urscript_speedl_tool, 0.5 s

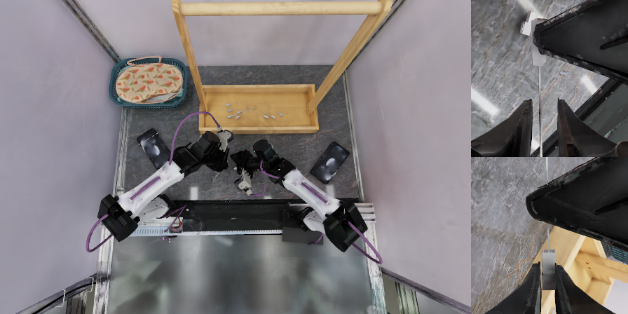R -7 866 183, -85 53 3, -49 -80 36, 8. L -42 866 158, 56 81 17, 74 -40 -54, 16. Camera 1004, 0 98 21, 100 0 0

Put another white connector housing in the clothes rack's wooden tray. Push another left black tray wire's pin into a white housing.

speedl(in_tool([0.000, -0.001, 0.001, 0.00, 0.00, 0.00]), a=5) # right
rq_move(255) # right
speedl(in_tool([0.000, -0.008, -0.049, 0.00, 0.00, 0.00]), a=5) # left
rq_move(204) # left
